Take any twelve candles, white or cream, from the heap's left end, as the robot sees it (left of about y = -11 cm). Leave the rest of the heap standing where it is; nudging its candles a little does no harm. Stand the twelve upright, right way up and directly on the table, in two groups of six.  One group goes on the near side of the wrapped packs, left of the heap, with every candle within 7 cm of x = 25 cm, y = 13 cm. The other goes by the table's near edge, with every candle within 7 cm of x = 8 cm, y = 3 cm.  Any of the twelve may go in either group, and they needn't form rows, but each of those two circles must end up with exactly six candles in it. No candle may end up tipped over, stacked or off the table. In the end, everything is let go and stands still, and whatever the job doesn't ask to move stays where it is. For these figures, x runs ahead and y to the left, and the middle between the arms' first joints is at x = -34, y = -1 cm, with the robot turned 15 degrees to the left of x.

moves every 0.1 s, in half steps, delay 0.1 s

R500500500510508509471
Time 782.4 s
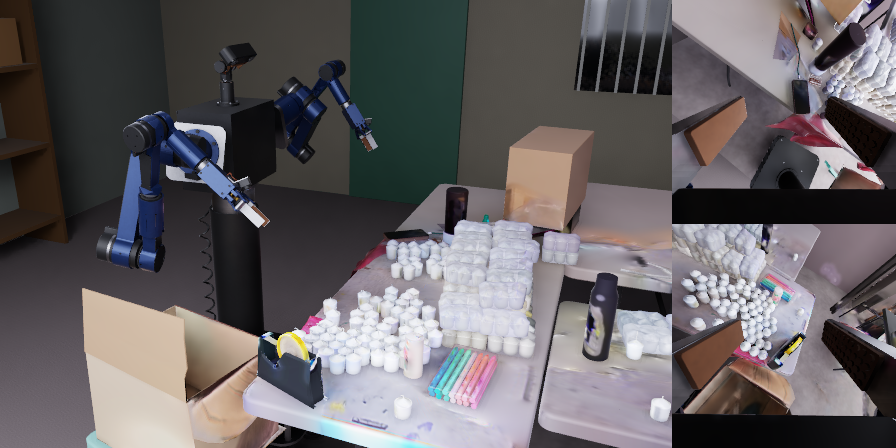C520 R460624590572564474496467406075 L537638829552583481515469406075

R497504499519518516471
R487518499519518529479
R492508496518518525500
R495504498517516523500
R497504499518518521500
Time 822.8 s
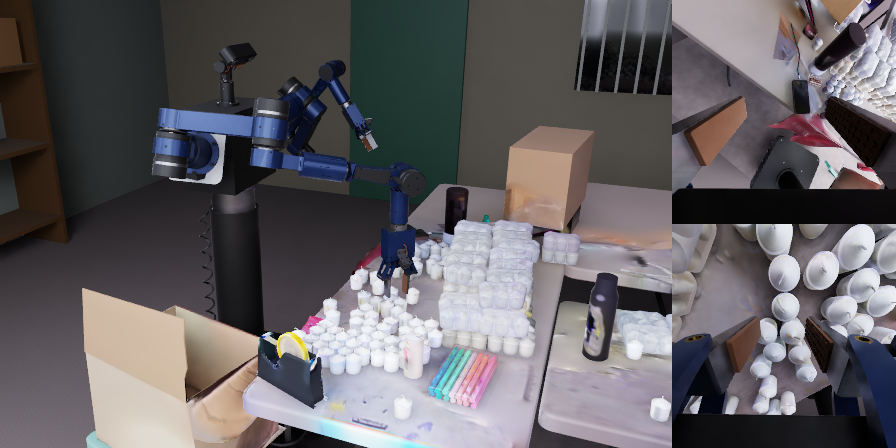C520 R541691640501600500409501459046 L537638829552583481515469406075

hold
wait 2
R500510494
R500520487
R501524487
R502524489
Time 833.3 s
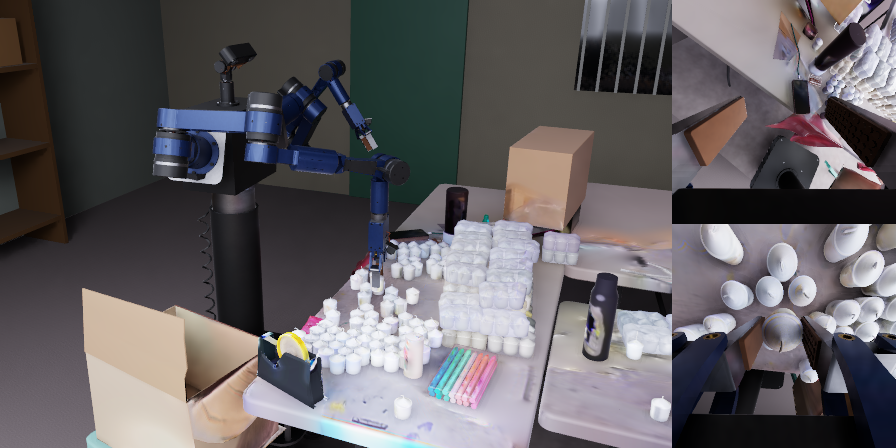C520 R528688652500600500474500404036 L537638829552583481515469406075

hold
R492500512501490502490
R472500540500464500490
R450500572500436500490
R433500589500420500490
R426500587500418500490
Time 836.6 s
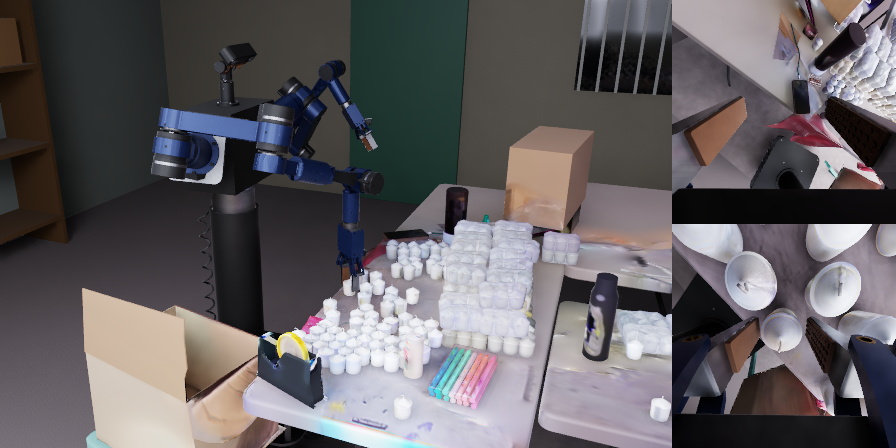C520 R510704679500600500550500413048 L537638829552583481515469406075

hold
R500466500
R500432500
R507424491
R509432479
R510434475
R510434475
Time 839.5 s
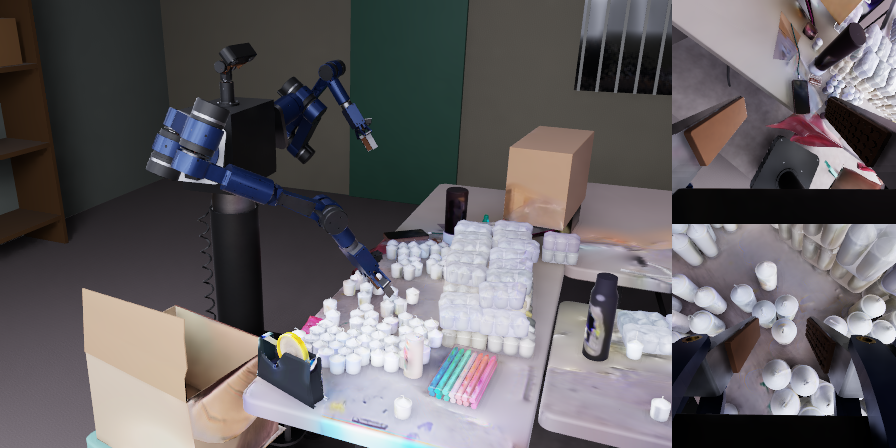C520 R533690643551581529549501413048 L537638829552583481515469406075

hold
R504510499
R505520496
R501524497
R500524500
R500524500
R501524502
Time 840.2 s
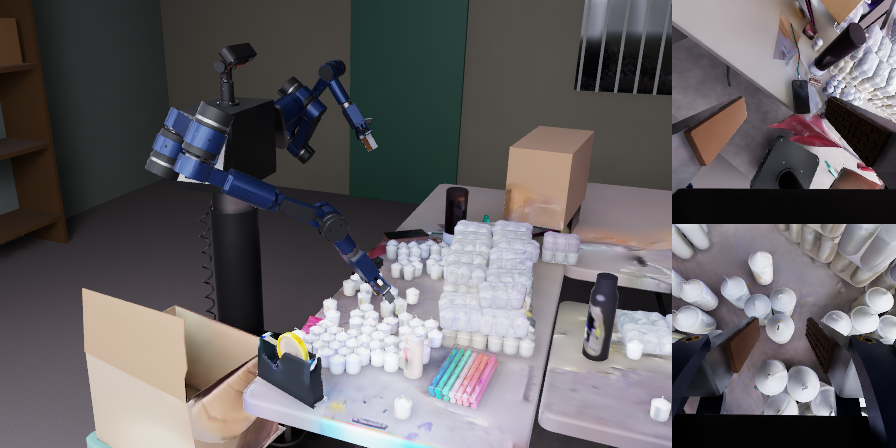C520 R534695642551581529549500413048 L537638829552583481515469406075

R501524502
R501524502
R501524502
R501526502
R503522503
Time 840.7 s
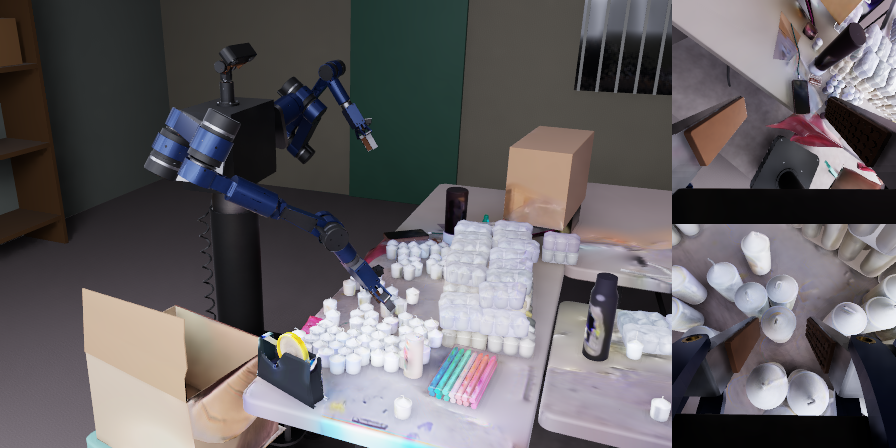C520 R535701642551581529549500413048 L537638829552583481515469406075

R506516504
R506510504
R503506503
R501502502498500501477
R501500502498500501477
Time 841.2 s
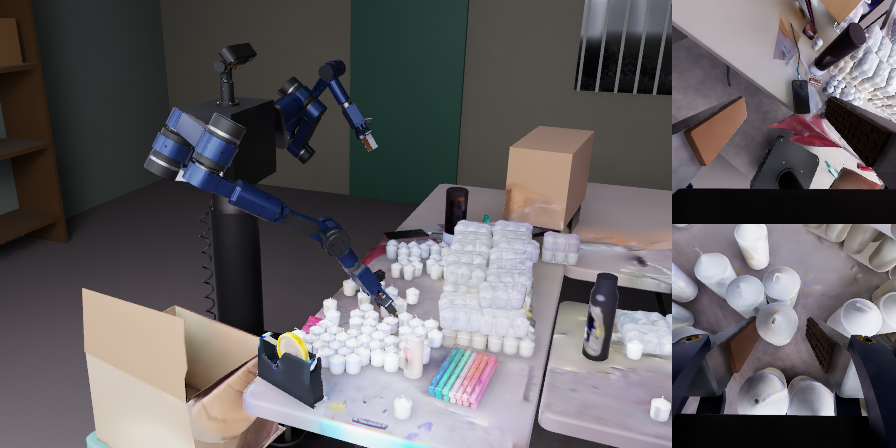C520 R536704643551581529549500413041 L537638829552583481515469406075

R501500502500500500484
R500500500500500500491
R500500500500500500491
R500500500500500500491
R497466499
R494432496
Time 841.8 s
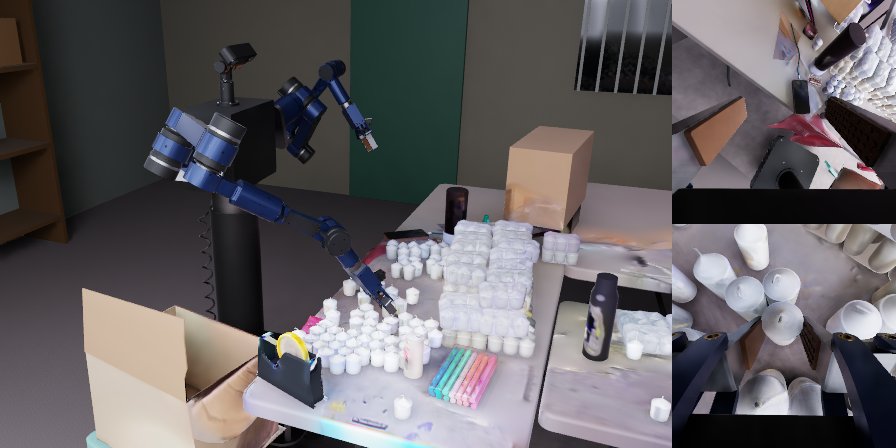C520 R535702644551581529550500413035 L537638829552583481515469406075

R500406494
R503394497
R506434498
R504478499
hold
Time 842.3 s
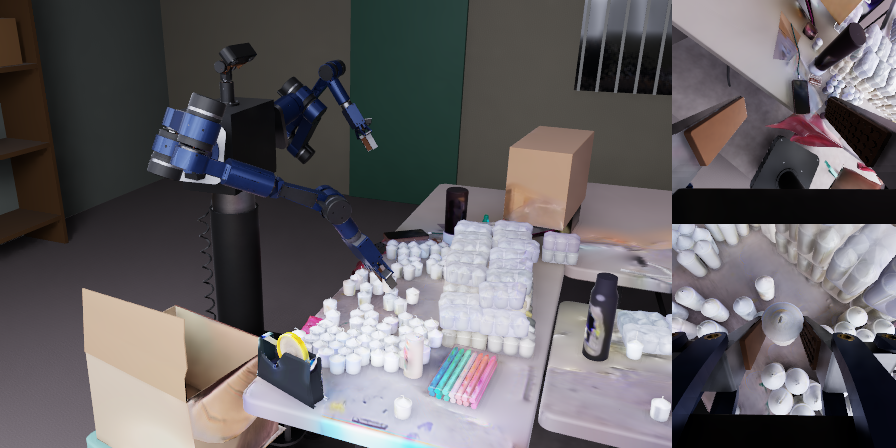C520 R536684642551581528549499413035 L537638829552583481515469406075

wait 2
R506502504
R522506519
R542510540501502502490
R561512561
R572510580503502501490
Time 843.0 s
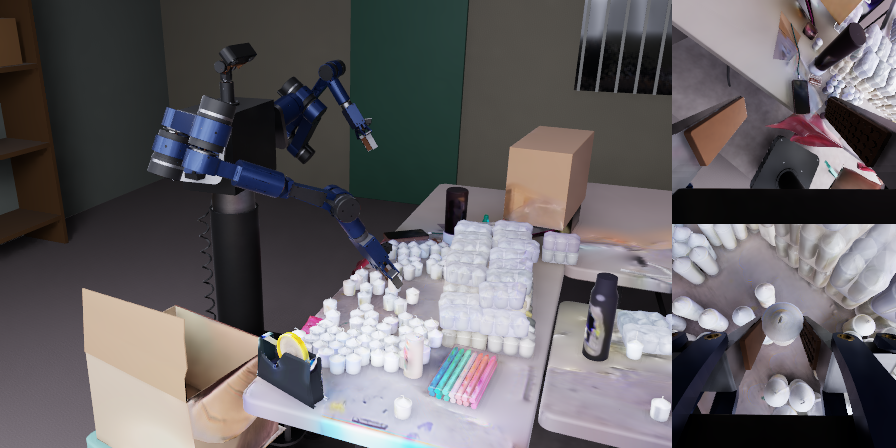C520 R544686649551581528547501412035 L537638829552583481515469406075

R577510597
R575510611500502500490
R570508619499504498490
R561504623499504498490
R550500616
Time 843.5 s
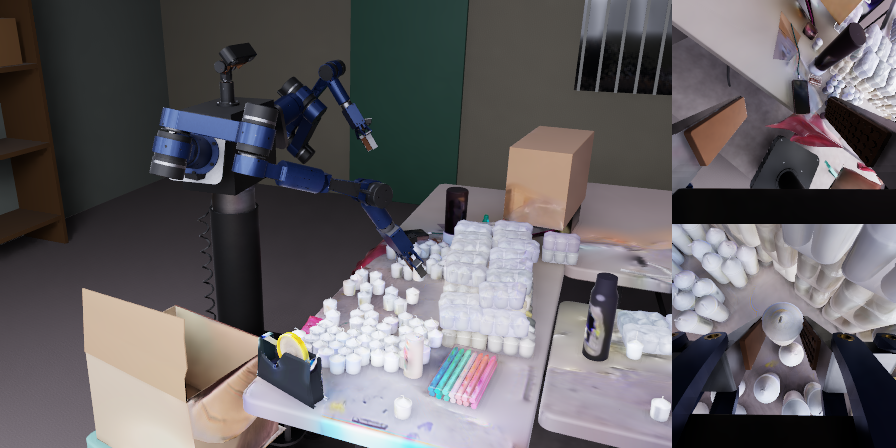C520 R561688673552581526543501410035 L537638829552583481515469406075

R536498604499502498490
R523498579
R512498549
R505500519
R501500504
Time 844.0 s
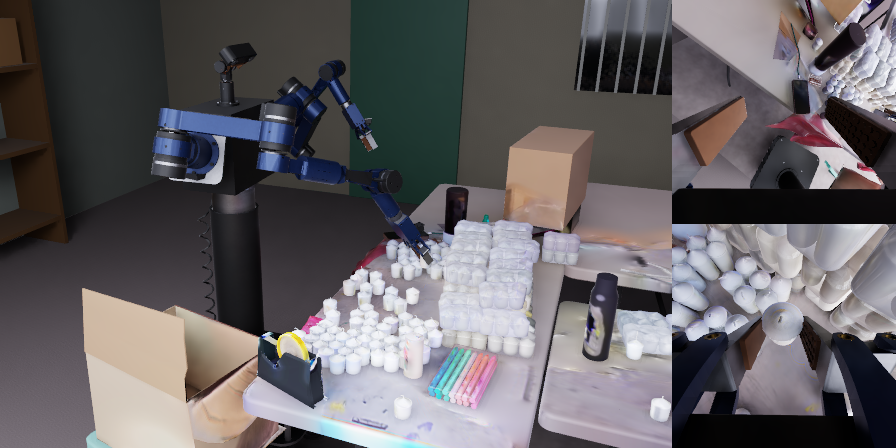C520 R568688694553581526542501409035 L537638829552583481515469406075

hold
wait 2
R503510503500502500490
R504522505
R504526505
R504528505
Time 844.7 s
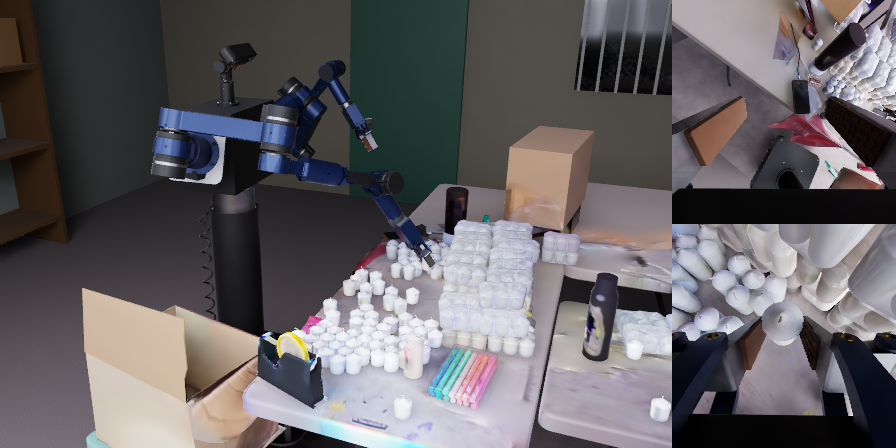C520 R569691693553581524541501409035 L537638829552583481515469406075

R504526505
R505526507
R505526507
R505528507
R504528505
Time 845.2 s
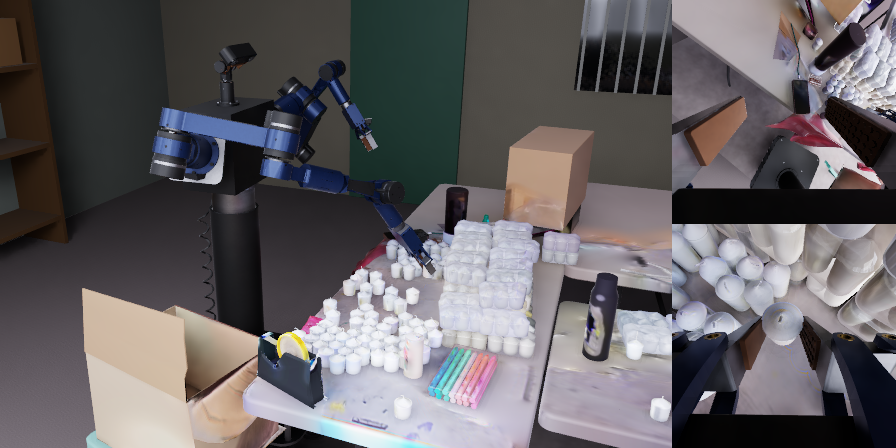C520 R571698694553581524541500409035 L537638829552583481515469406075

R504526505
R502522506
R501520504
R503514501
R501512502
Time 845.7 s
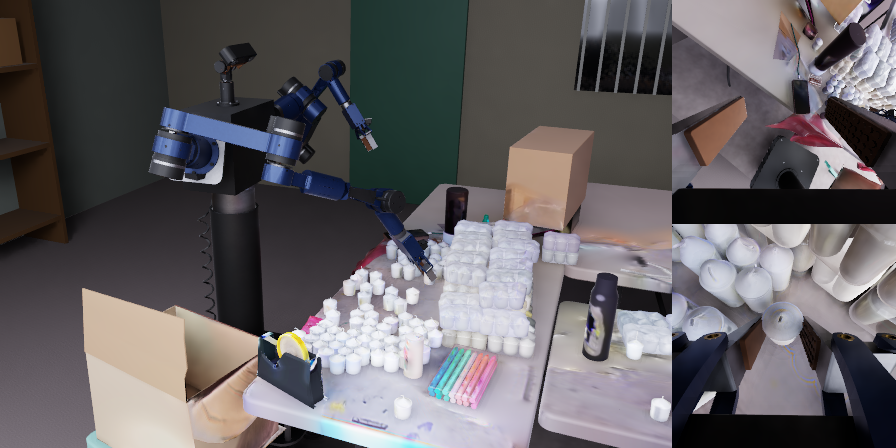C520 R572703695553581524541500409035 L537638829552583481515469406075

R501506502497500499515
R500502500497500499515
R500500500500500500512
hold
hold
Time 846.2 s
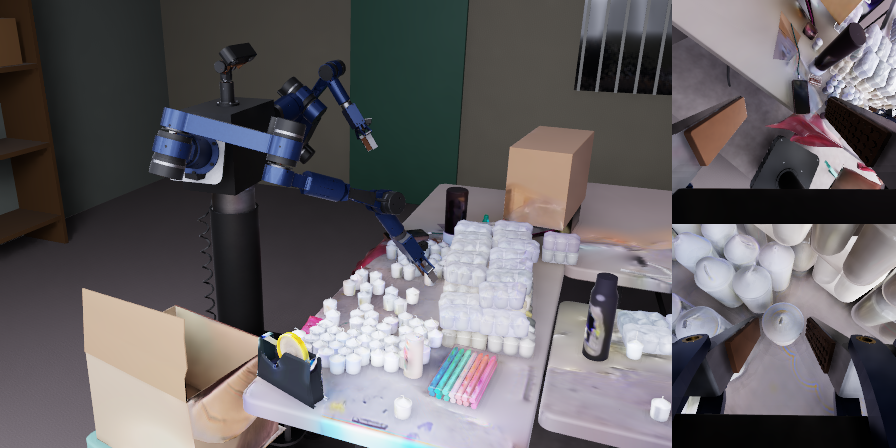C520 R572704696554581524541500409048 L537638829552583481515469406075

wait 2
R496466500
R490432497
R486420475
R480424458
R491456469
